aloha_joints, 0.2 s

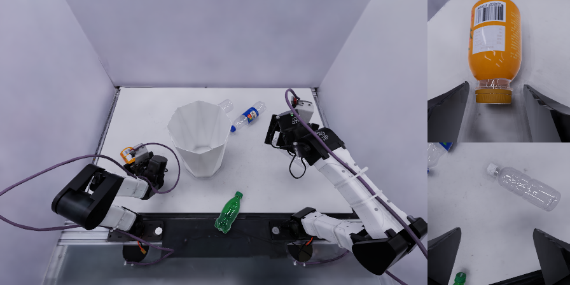R joints 27 65 67 -55 30 33, 269 -246 236, 69 -22 -69, -30 -96 1, 93. L joints -24 85 12 25 -60 -32, 258 343 27, 65 66 -37, 64 -74 -21, 73. Camera -111 9 854, 51 0 -86, 0 -100 0
[-0.421, 1.491, 0.208, 0.438, -1.045, -0.554, 0.78, 0.465, 1.141, 1.174, -0.966, 0.529, 0.580, 1.00]

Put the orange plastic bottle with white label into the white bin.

[-0.408, 1.494, 0.204, 0.470, -1.013, -0.533, 0.78, 0.465, 1.141, 1.174, -0.966, 0.529, 0.580, 1.00]
